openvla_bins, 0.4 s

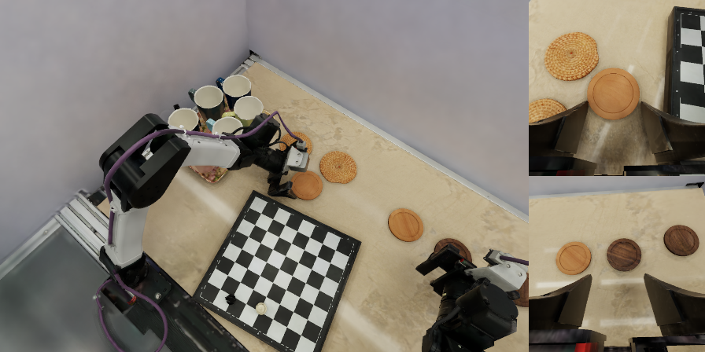R 425 208 640, 59 -42 69, 75 59 -28, 88. L 95 14 811, 85 42 32, -29 87 -39, 88. Camera 762, -1 -42 -91

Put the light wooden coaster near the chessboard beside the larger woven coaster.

128 128 128 128 128 128 255 137 128 121 128 128 129 255
